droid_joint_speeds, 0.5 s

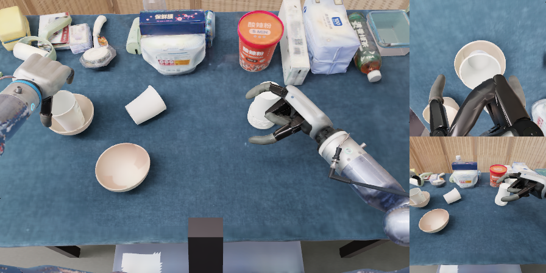R joints 27 -84 10 -104 -77 62 17, 343 -91 165, 0 100 0, 100 0 0, 88, tips -33 69 139, -34 150 136, -35 79 81, -47 80 67, -56 85 47. L joints -46 -65 -6 -108 26 61 66, 424 337 108, -2 -9 -100, 98 -18 0, 105, tips 30 61 138, 37 160 133, 33 87 75, 49 84 63, 61 85 46. Camera -1 0 701, 49 1 -87, 0 -100 -1

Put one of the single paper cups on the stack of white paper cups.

[0.00, 0.00, 0.00, 0.00, 0.00, 0.00, 0.00, 0.15, 0.000, 0.000, 0.000, 0.000, 0.000, 0.000, 0.000, 0.000, 0.000, 0.000, 0.000, 0.000, 0.000, 0.000, 0.000, 0.00, -0.11, 0.02, 0.09, 0.00, 0.04, 0.02, 0.00, 0.000, 0.000, 0.000, 0.000, 0.000, 0.000, 0.000, 0.000, 0.000, 0.000, 0.000, 0.000, 0.000, 0.000, 0.000]
